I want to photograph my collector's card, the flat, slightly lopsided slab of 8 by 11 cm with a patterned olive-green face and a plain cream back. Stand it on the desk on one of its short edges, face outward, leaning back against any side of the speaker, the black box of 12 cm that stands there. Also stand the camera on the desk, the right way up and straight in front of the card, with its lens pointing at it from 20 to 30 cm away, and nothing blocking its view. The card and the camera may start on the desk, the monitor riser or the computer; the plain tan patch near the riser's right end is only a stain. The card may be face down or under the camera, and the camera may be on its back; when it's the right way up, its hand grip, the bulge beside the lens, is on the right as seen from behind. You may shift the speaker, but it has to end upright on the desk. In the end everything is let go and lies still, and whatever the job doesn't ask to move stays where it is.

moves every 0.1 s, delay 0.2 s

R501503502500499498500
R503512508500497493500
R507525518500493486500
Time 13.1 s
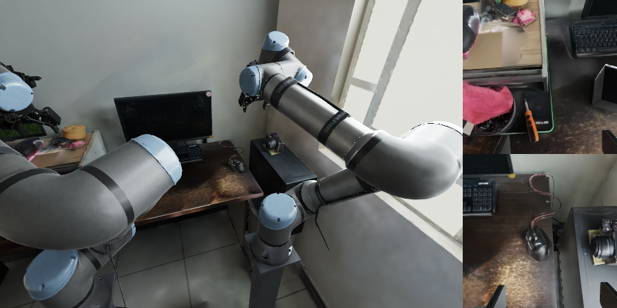C533 R523589469487589545595499530087 L342587408485588545596501530088

R511541528500488477500
R516556537499482468500
R522568543498477459500
R527577546496472452500
R532582546493468446500
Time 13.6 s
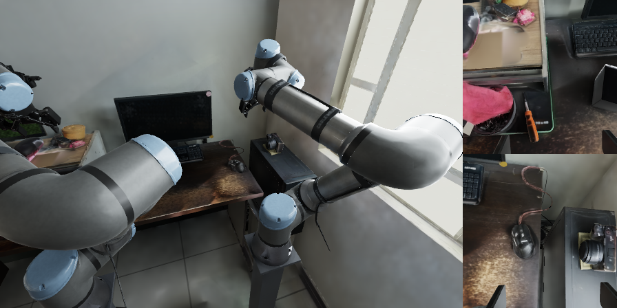C533 R525598475498590544591483538087 L342587408485588545596501530088

R536582544490465443500
R538579540487463441500
R538573535485463441500
R537565529483465443500
R533555524483468447500
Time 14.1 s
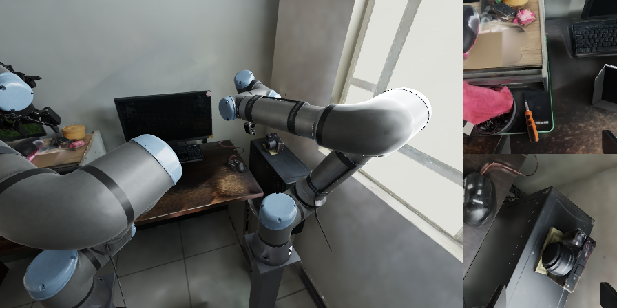C533 R536624490536582544546443568087 L342587408485588545596501530088

R529545519483472453500
R523535514485477461500
R517525510488483471500
R510516506492489481500
R506509504495494489500
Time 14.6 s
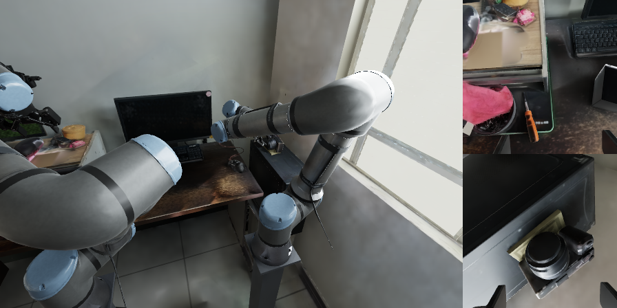C533 R545638496560565546494446584087 L342587408485588545596501530088

R503505502498497495500
R501502501499498498500
hold
hold
hold
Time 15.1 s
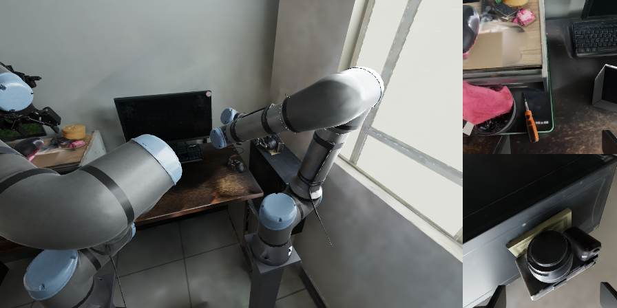C533 R546641497563562547485450585087 L342587408485588545596501530088

hold
hold
hold
R503504503500501500484
R505508506500501500484
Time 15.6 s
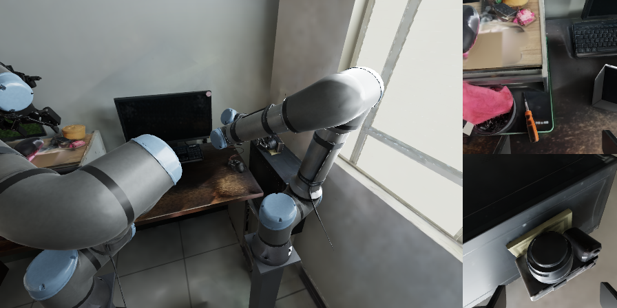C533 R546641497563561547484450585087 L342587408485588545596501530088

R507512510500501499484
R509516512
R511517513
R512517513
R513517512
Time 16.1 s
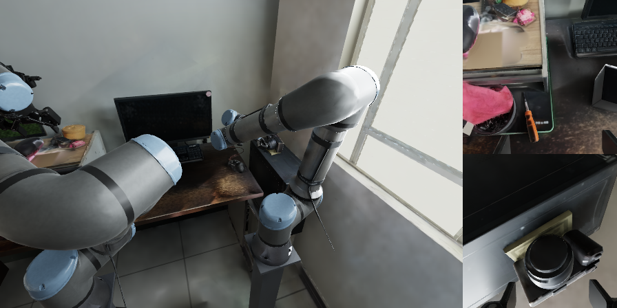C533 R547643499563561547485450585071 L342587408485588545596501530088

R514517512
R515516512
R516516511
R515515511
R515514510
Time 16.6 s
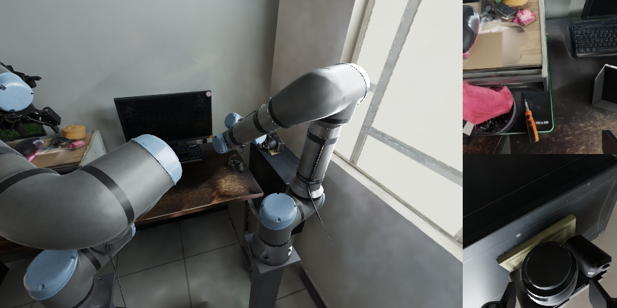C533 R551648503564561547485450585071 L342587408485588545596501530088

R513512508
R511510507
R508508505
R505505503
R503503502500500500460
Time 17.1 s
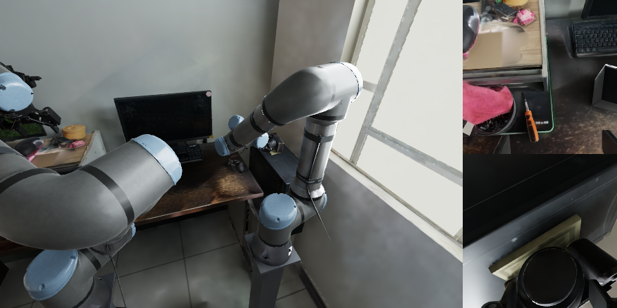C533 R555651506564561547485450585071 L342587408485588545596501530088

R502502501500500500460
R501502500500500500460
R501502500
R501502500500500500460
R501502499499500500460
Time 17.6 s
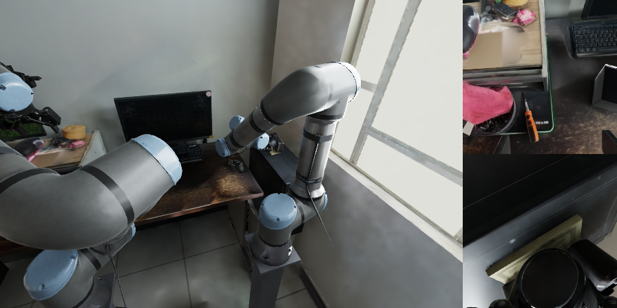C533 R555652506564561547484450585060 L342587408485588545596501530088

R501501499499500500460
hold
R500495499
R500490499
R499484499
R498478499
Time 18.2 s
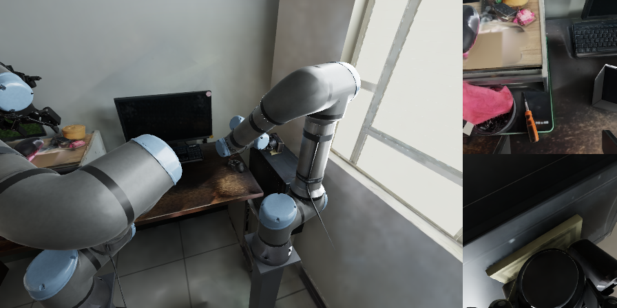C533 R556652506564561547484450585061 L342587408485588545596501530088

R497474500
R496474499
R494474498500500502490
R493474498
R493474497500500503490
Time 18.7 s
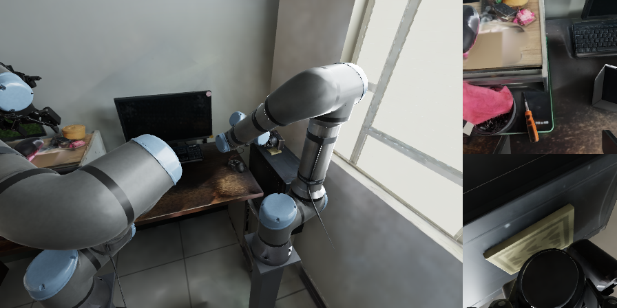C533 R555646506564561547484451586061 L342587408485588545596501530088

R492474497500500503490
R492474497499500503490
R492474497499500503490
R492474497499500503490
R492474496499500503490
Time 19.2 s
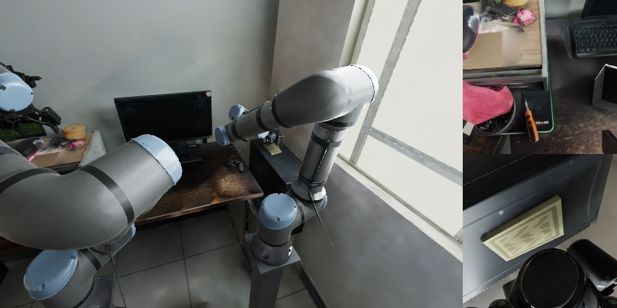C533 R554640505562563546486451586061 L342587408485588545596501530088

R492474496500500503490
R491474496500500503490
R493480497
R495485498
R497490499
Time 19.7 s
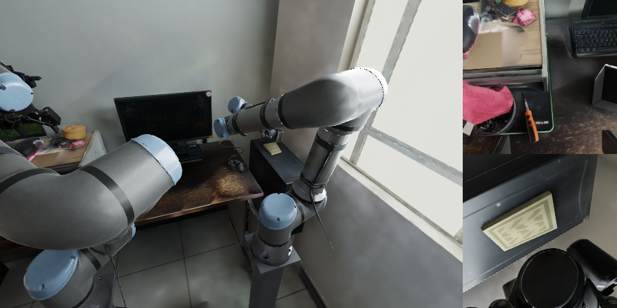C533 R551633503561566545487452587061 L342587408485588545596501530088

R498494500
R498495500
R498497501
R499498501
hold
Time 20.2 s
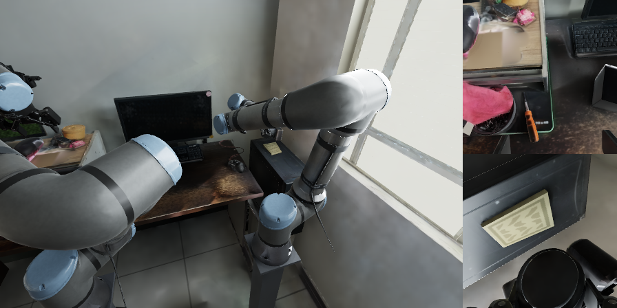C533 R551630503560566545487452587061 L342587408485588545596501530088

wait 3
R496503500
R485509500499501501490
R467518500498501503490
R445529498496502504490
R423540493495502505490
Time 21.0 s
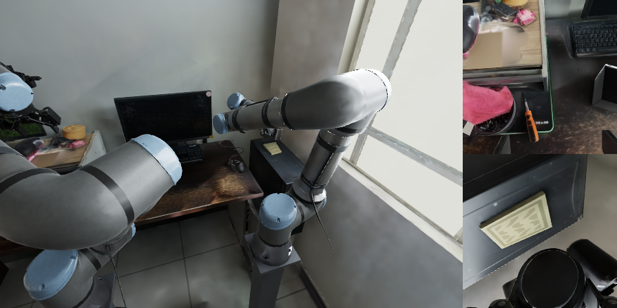C533 R549631503560566545488452587061 L342587408485588545596501530088

R405550486495503505490
R390557476494505505490
R413546478496504504490
R408549468496506502490
R405551457496507500490
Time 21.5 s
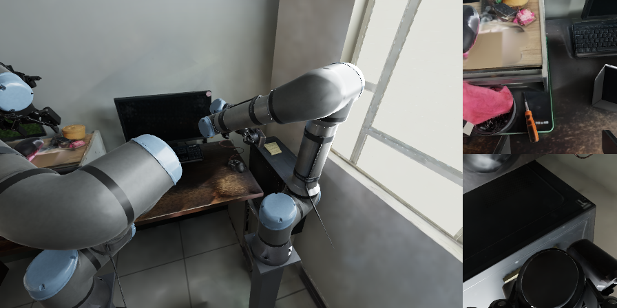C533 R526642501557571541493455589061 L342587408485588545596501530088

R397556443497509498490
R418545451498507498490
R420545442499508496490
R424544435501509494490
R425544426502510492490
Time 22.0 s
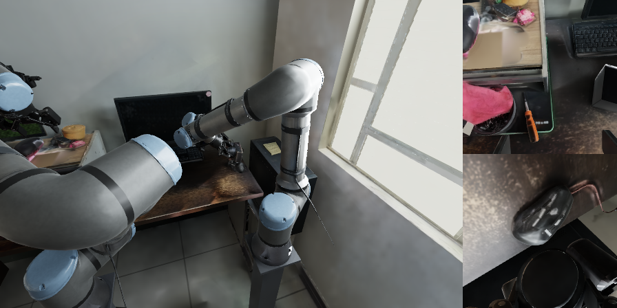C533 R496659487560573534500458591061 L342587408485588545596501530088

R429542421504510491490
R438538421506510490490
R449532428507508490490
R462525439507507491490
R474518454506505493490
